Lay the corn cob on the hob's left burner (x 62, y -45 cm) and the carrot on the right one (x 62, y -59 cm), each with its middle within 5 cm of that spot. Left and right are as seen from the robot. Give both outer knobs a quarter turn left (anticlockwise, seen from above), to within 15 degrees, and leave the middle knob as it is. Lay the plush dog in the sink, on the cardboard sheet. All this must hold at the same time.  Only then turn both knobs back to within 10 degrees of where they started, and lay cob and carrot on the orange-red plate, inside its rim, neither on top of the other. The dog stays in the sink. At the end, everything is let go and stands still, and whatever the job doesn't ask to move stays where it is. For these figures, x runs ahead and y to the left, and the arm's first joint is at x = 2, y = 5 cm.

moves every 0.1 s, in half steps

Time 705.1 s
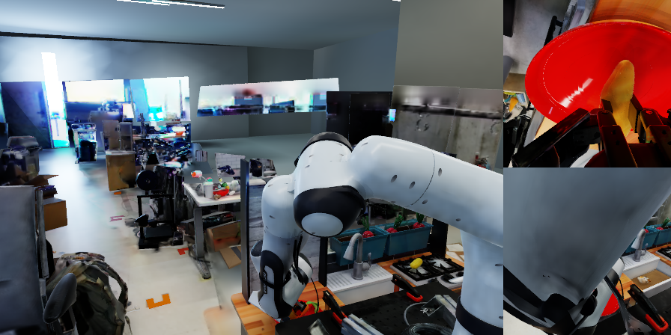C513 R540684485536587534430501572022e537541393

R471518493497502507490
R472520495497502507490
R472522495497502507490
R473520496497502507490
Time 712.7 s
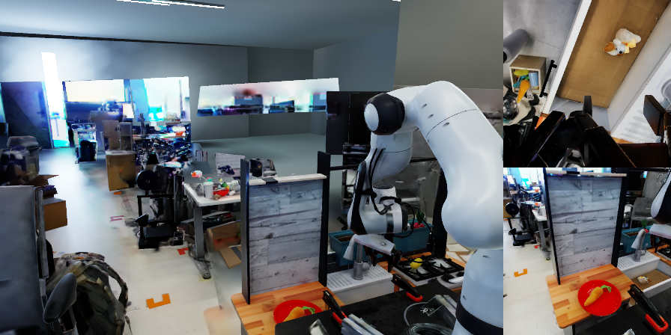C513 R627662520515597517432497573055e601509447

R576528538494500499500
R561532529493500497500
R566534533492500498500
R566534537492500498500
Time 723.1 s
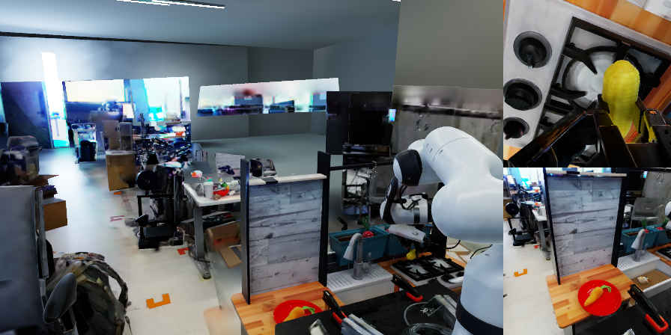C513 R677670560519597517434500575027e628544460

R441472417498500501490
R440484415
R433488412501502502490
R446488431
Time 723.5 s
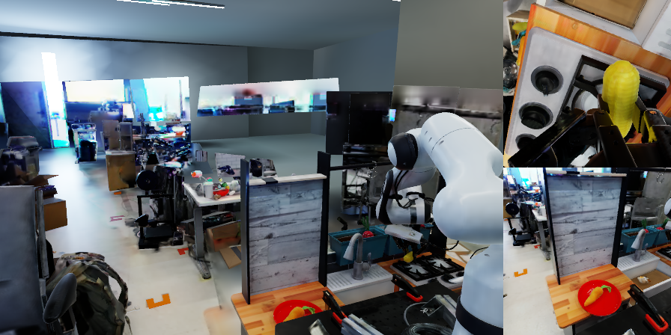C513 R669668550518597514434501575027e623533459

R442486433502502503490
R438484433
R431484426
R441486441
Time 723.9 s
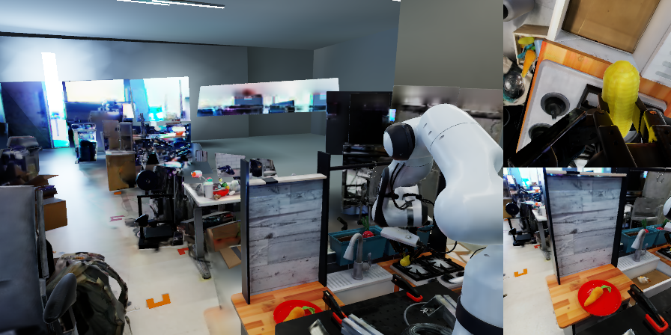C513 R661668541518598513434502575027e619526457

R432486442
R427484443504500502490
R421484440
R437484453
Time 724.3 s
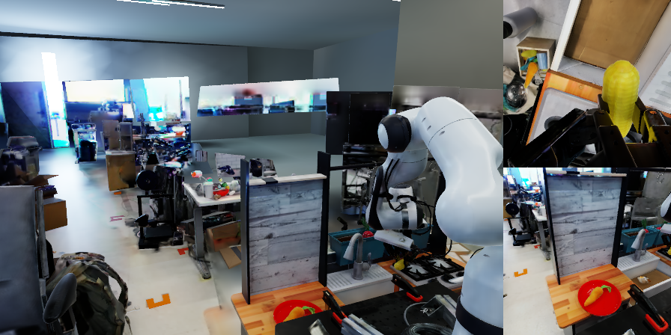C513 R651667533517598512434502575027e613521455

R432484454506502501490
R428486455506502501490
R420486450506502501490
R435486462506502501490
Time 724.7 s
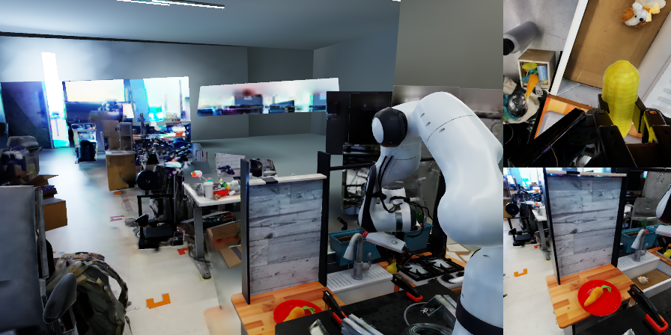C513 R641667527516598511435502576027e608517453

R433486461507502500490
R429486463507502500490
R421486459506502498490
R437486468506502498490
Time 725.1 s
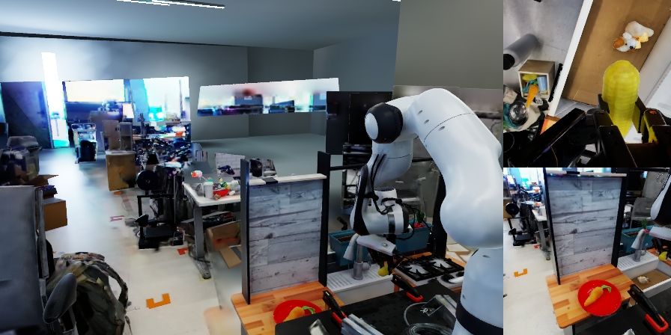C513 R630667521515598510435502576027e602514450

R433486468508502497490
R429486471509502499490
R420486467509502499490
R437488475507502500490
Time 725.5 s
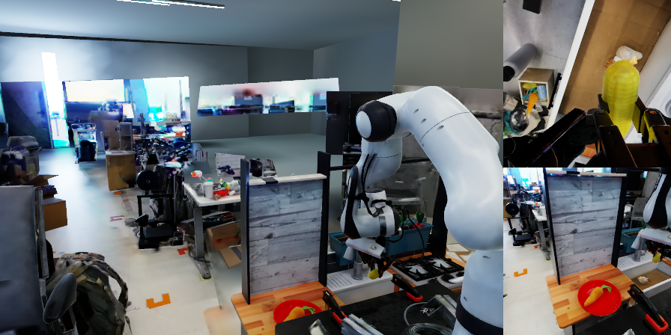C513 R619667517516598511436502577027e595513448

R433488473506502498490
R432488474506502498490
R422488471507502500490
R435488476507500500490
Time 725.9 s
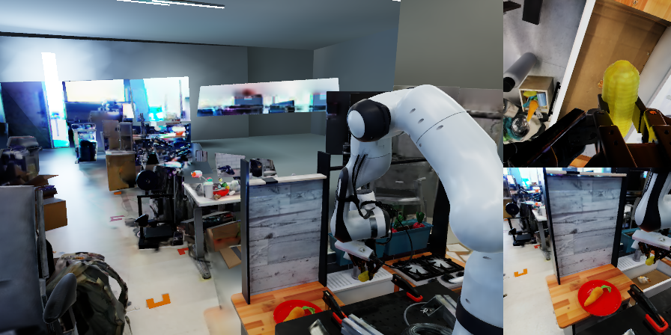C513 R608667512516598510437502578027e587512444

R433488473507500500490
R432490471507502500490
R423490468507502500490
R437490475507502500490
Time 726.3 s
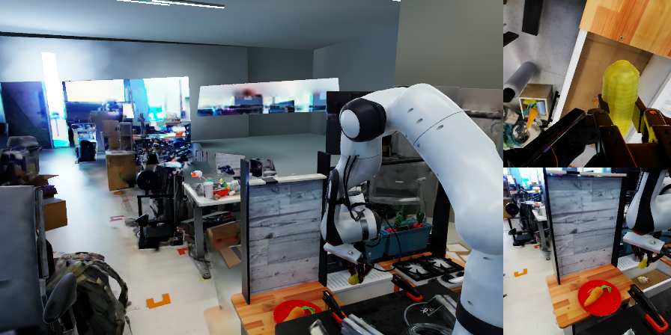C513 R598667508516598510438502578027e581511441

R435492472507502500490
R433494468507502500490
R425496464506502501490
R440494473506502501490
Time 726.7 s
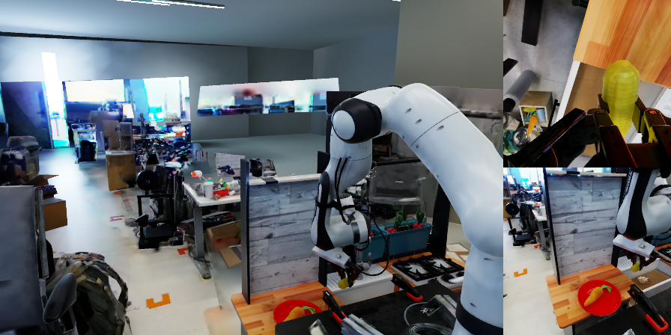C513 R587668503517598510438502579027e574511436

R437496468
R436500463
R429502456504502502490
R445502465
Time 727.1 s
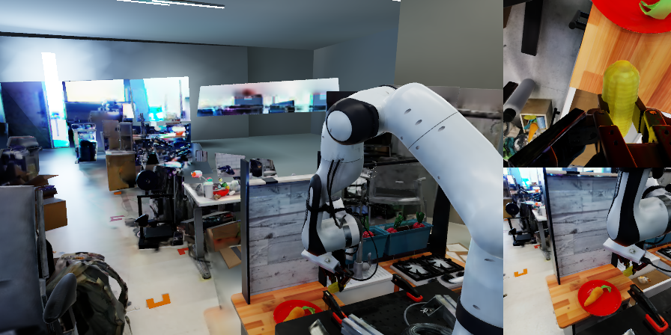C513 R577668497516598510439502579027e569511432

R443506462
R439510457504502502490
R430514451502504503490
R443512459
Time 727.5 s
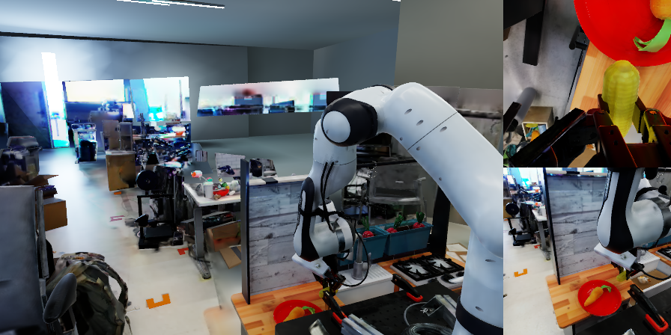C513 R568669491516598510440501580027e565511427

R440520458
R441526456
R433534451501504502490
R448530463
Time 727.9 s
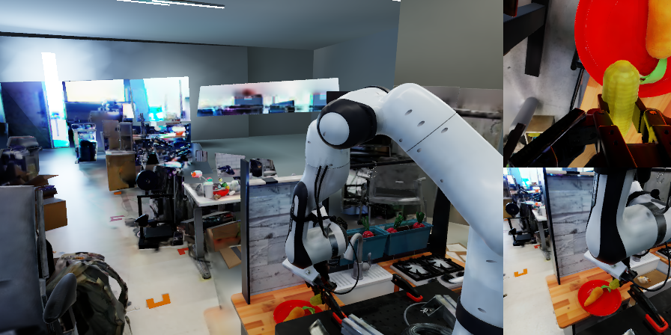C513 R559672484515598509441501581027e560512423

R450546469
R454556478
R455562484
R466556492
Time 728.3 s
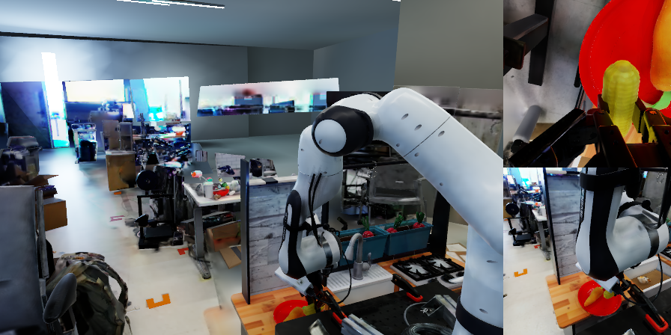C513 R554677478515598508442503581027e557516422

R470554499
R476550504507500503490
R477546506507498503490
R480542506507498503490
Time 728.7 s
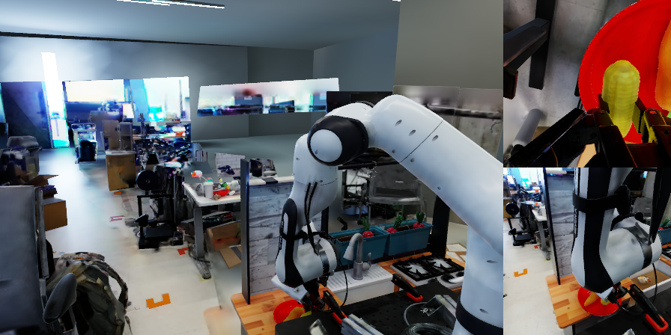C513 R551682477516598507442503581027e554520422

R482534510507500503490
R485532510508500504490
R486532512508500504490
R488534511508500504490
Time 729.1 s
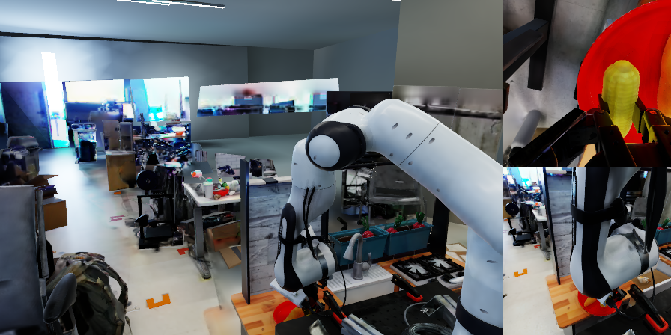C513 R551685476516598508442503581027e553523422

R488534511508500504490
R488532511508500504490
R488526511505500504490
R488522511505500504490
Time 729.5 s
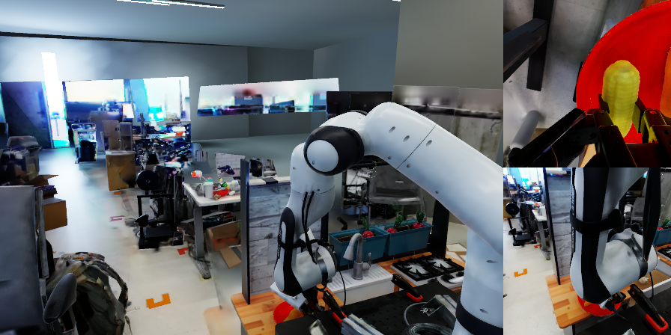C513 R551687476517598508441503581027e552525422

R489516512506500505490
R490514510506500505490
R490514510505500504490
R490514510505500504490
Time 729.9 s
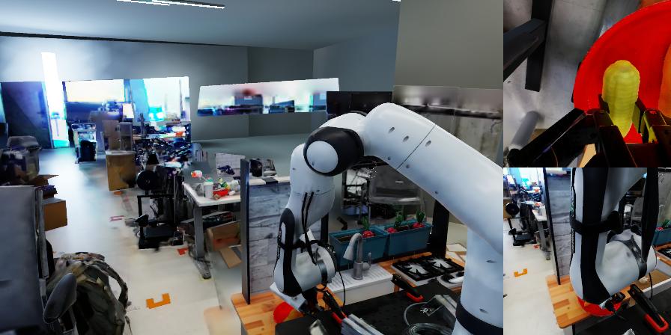C513 R550688477516598509441502581027e552526423

R491514508
R495510506
R498506504
hold
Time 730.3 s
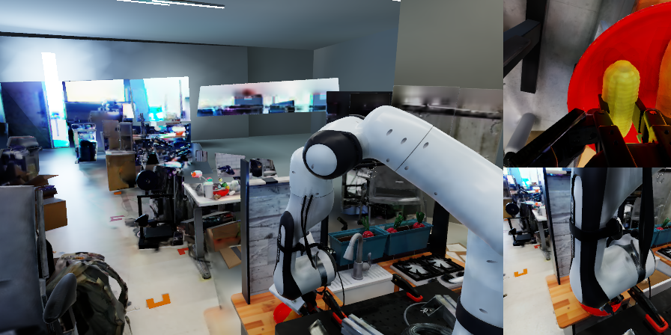C513 R549690478515598510442500581027e552527424

hold
hold
hold
hold
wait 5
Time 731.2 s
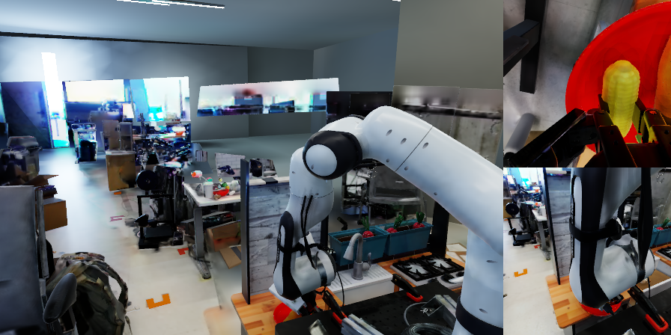C513 R549690478515598511442500581027e552528424

R501498497500500500515
R501498497500500500515
R501498497500500500515
R501498497500498500508
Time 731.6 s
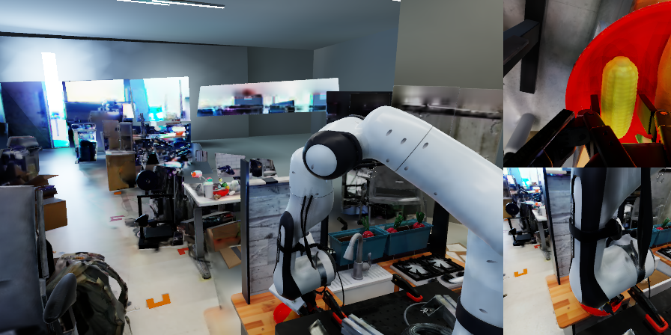C513 R549690478515598511442500581042e552528424

hold
hold
hold
hold
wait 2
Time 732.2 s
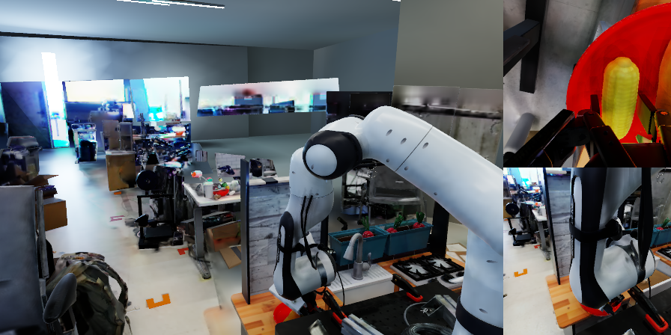C513 R549690478515598511441500581042e552527424

hold
R495450496
R487404492
R486362490
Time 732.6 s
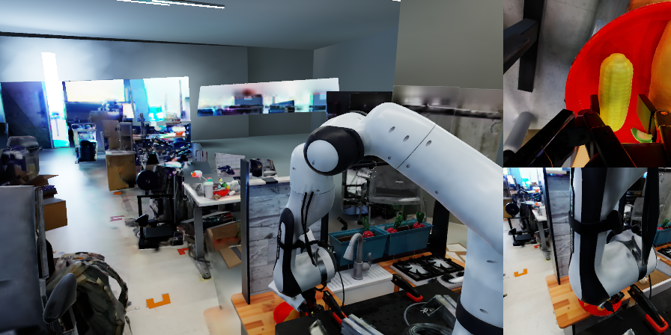C513 R548684479514598512441498580042e553523421

R487336487
R494326485494502499500
R502326484493504497500
R509376484493504497500
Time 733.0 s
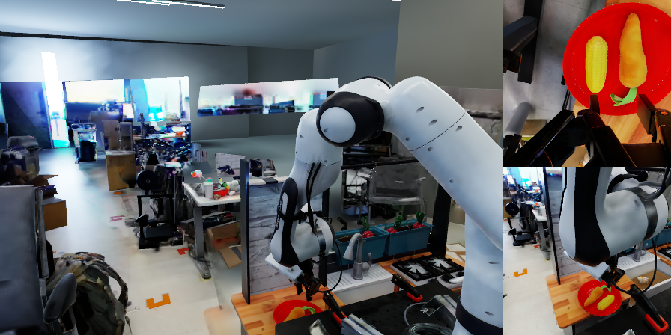C513 R545661480513598514440497580042e556506411

R512426482493504497500
R513470484493504497500
R515492490496504493500
R511500495496504493500
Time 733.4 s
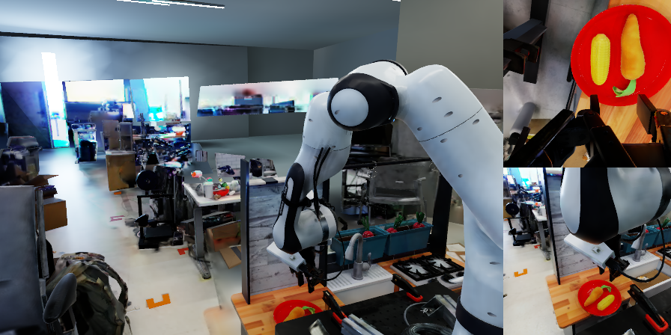C513 R546655477512599512440498580042e560500408

R507498500497504495500
R502498503
R498498504
R495498503
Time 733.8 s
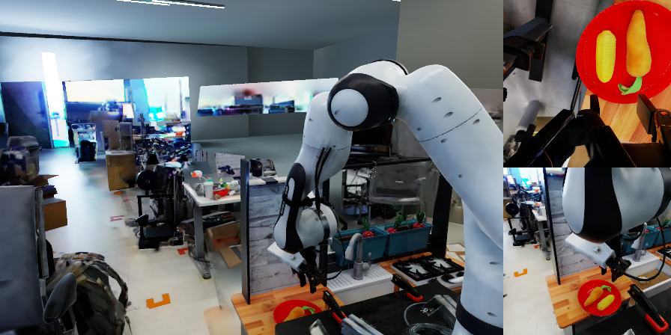C513 R548655477514598510442500581042e560500408

R493498504
R495500503
R497500502
hold
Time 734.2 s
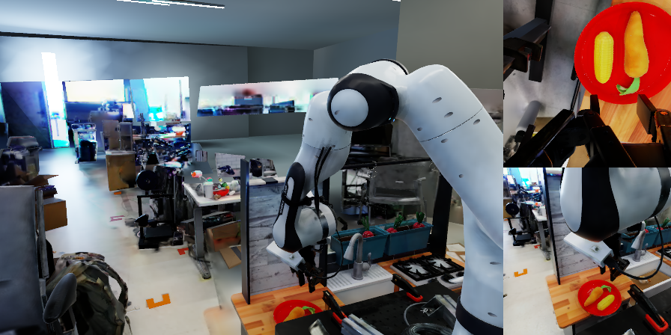C513 R547654477514598510442500581042e560500407

hold
hold
hold
hold
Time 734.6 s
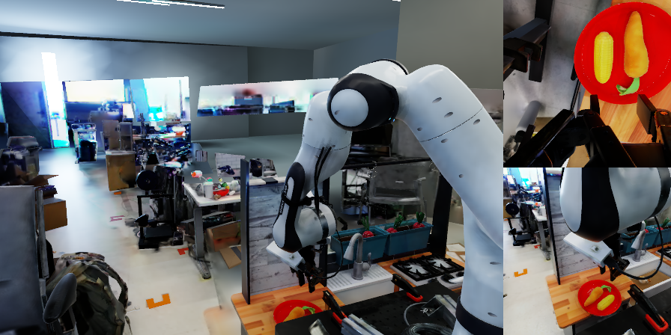C513 R547654477514598510442500581042e560500407

hold
hold
hold
hold
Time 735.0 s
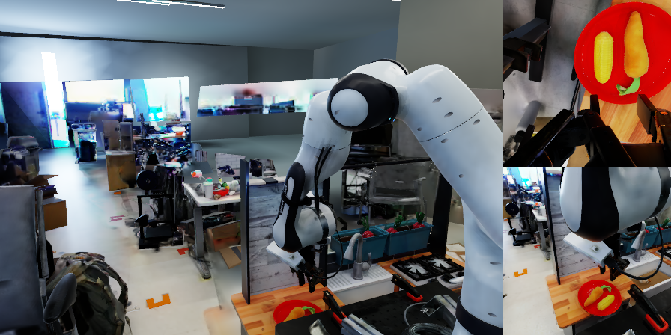C513 R547654477514598510442500581042e560500407

hold
hold
hold
hold
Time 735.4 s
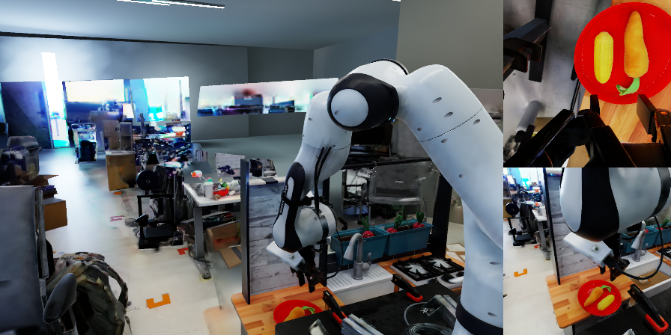C513 R547654477514598510442500581042e560500407

done
